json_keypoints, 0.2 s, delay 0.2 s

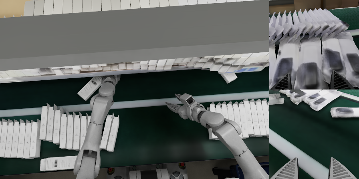R 455 -154 85, 58 40 -71, 58 -82 1, 60. L 723 155 47, 81 -7 -58, -10 -100 -1, 79. Camera 77 57 1313, 35 -1 -94, -7 -100 -2
{"right": {"points": [385.9, -202.3, 170.6, 432.0, -121.5, 84.9, 478.3, -187.2, 85.5]}, "left": {"points": [625.7, 164.0, 117.2, 718.0, 105.9, 46.9, 727.6, 204.1, 47.6]}}

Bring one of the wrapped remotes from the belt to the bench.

{"right": {"points": [385.9, -202.3, 170.6, 431.5, -121.0, 84.8, 478.6, -187.8, 85.5]}, "left": {"points": [625.9, 161.4, 116.2, 717.6, 102.0, 45.6, 727.6, 202.0, 46.1]}}
